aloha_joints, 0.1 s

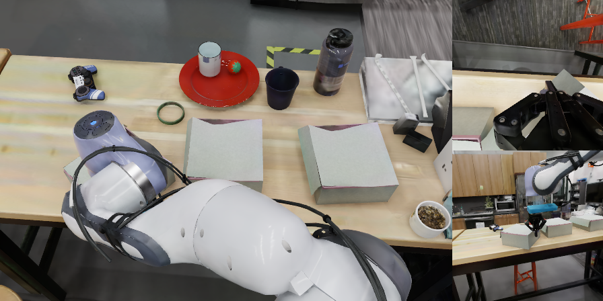R joints 26 -2 2 -121 -1 121 47, 480 245 82, 0 0 -100, 33 94 0, 0. Camera 5 175 941, 55 -19 -81, -32 -95 0
[0.447, -0.027, 0.031, -2.118, -0.016, 2.114, 0.820, 0.00]

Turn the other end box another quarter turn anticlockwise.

[0.405, -0.042, -0.016, -2.132, -0.008, 2.108, 0.721, 0.00]
